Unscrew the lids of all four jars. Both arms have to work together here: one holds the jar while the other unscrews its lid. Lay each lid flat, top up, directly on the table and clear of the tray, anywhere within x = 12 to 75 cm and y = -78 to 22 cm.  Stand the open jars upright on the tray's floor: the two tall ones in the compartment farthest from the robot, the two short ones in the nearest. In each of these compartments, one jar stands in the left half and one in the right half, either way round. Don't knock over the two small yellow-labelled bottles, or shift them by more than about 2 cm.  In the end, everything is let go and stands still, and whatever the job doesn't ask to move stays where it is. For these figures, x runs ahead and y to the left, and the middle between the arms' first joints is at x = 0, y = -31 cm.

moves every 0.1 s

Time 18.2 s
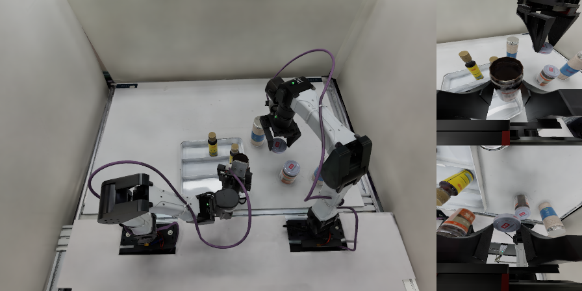C559 R552694364496600500598504521062 L516695346533505594594495468061

R523517526503510500490 L456518495496494509490
R529523530502512499490 L448520494495493510490
R524518527503510499490 L456518496496493510490
R523521526504511499490 L456518498497493509490
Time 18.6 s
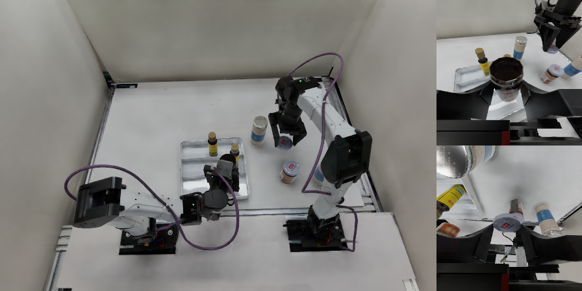C559 R560699370496600500600504509062 L505693344530508595595492471061

R523524523504511499490 L454524498497493511490
R527530524503513499490 L446527498497493512490
R523524522503512499490 L456524499498493512490
R521528519504512498490 L460524500498493511490
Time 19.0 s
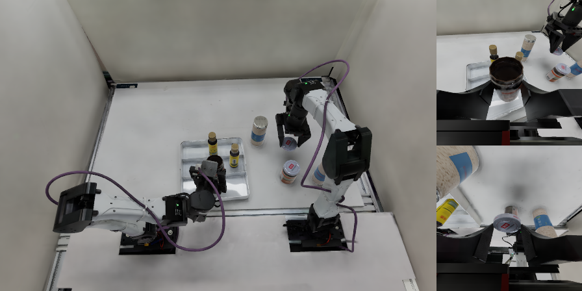C559 R567708373497600499600503499062 L494692343527510596596490474061

R520532514504513498490 L462529501498493512490
R521536510503514498490 L458533501498493513490
R522539507503515498490 L461536502499493512490
R520540506504515498490 L468538502499493511490
